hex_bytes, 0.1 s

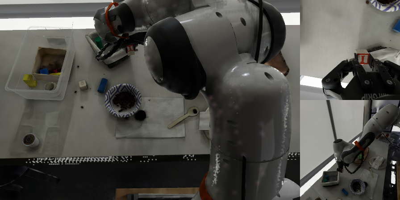R -89 757 634, -2 100 6, -96 -1 -27, 30. Camera 870, -1 89 46, 100 1 0

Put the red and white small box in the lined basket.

79684F7CA7EE7DA896FEF
